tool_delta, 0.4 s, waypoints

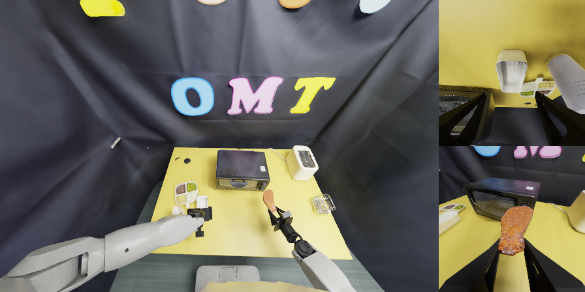R 295 825 251, -32 28 91, 94 -2 34, 41. L -112 879 253, -3 91 41, -100 1 -8, 89. Base. Camera 995, 0 75 66, 100 0 0

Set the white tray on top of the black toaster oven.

R498504498498501502459 L503499502500499503500 B500500500
